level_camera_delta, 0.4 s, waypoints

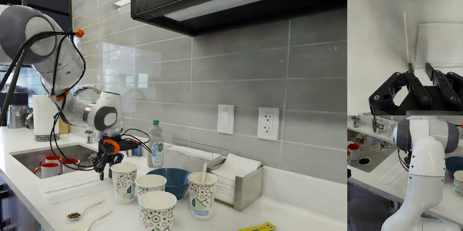R -270 349 904, -10 99 12, -75 0 -66, 31. Camera 365, 0 10 99, 100 -2 0

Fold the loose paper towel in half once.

R499499500500500500469
